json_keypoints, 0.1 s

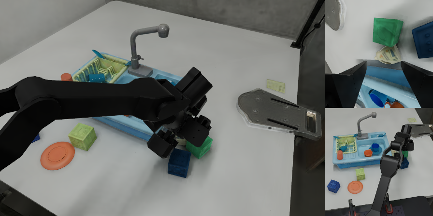R 563 -258 97, 53 -5 -85, -82 23 -52, 65. Camera 204 -360 569, 62 28 -73, 43 -90 2
{"arm": {"points": [499.9, -252.2, 198.6, 597.9, -268.0, 118.9, 528.3, -248.5, 74.6]}}

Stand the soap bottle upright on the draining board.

{"arm": {"points": [495.5, -265.0, 195.2, 595.2, -278.3, 117.2, 528.8, -247.6, 73.6]}}
